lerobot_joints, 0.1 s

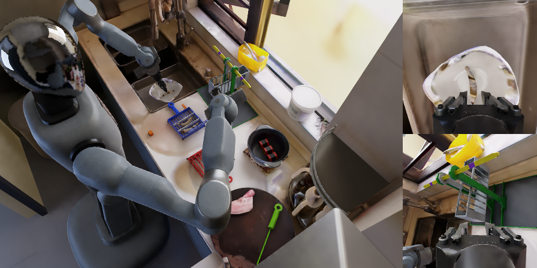R joints 33 36 -66 104 154 -22 28, 554 -26 451, 41 65 -64, 10 -73 -68, 34. L joints 143 34 -67 -87 58 -24 17, 486 389 125, 26 -2 -97, 6 100 0, 28. Camera 57 -670 1413, 29 45 -84, 84 -54 0
{"right_j1.pos": 33.1, "right_j2.pos": 36.1, "right_j3.pos": -65.9, "right_j4.pos": 104.5, "right_j5.pos": 154.1, "right_j6.pos": -22.3, "right_j7.pos": 28.5, "right_grip.pos": 33, "left_j1.pos": 142.6, "left_j2.pos": 33.9, "left_j3.pos": -66.6, "left_j4.pos": -87.1, "left_j5.pos": 57.7, "left_j6.pos": -24.0, "left_j7.pos": 16.7, "left_grip.pos": 27}

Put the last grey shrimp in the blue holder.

{"right_j1.pos": 33.1, "right_j2.pos": 36.1, "right_j3.pos": -65.9, "right_j4.pos": 104.5, "right_j5.pos": 154.1, "right_j6.pos": -22.3, "right_j7.pos": 28.5, "right_grip.pos": 32, "left_j1.pos": 146.3, "left_j2.pos": 36.4, "left_j3.pos": -67.2, "left_j4.pos": -83.7, "left_j5.pos": 57.3, "left_j6.pos": -21.8, "left_j7.pos": 15.1, "left_grip.pos": 28}
